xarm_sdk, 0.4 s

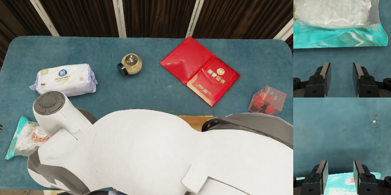R 243 262 95, -17 15 -97, -98 9 19, 30. L 279 555 99, -19 -12 -97, -98 10 18, 26. Camera 160 -12 849, 35 1 -94, 5 -100 0
right.set_servo_cartesian([242.8, 261.6, 95.2, 169.1, 7.3, -96.4])
right.set_gripper_position(301)
left.set_servo_cartesian([279.3, 555.1, 98.7, 169.7, -8.1, -94.6])
left.set_gripper_position(258)

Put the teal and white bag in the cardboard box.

right.set_servo_cartesian([247.1, 274.7, 95.2, 169.6, 7.8, -97.4])
left.set_servo_cartesian([279.4, 558.3, 94.3, 169.9, -7.8, -94.8])
left.set_gripper_position(260)
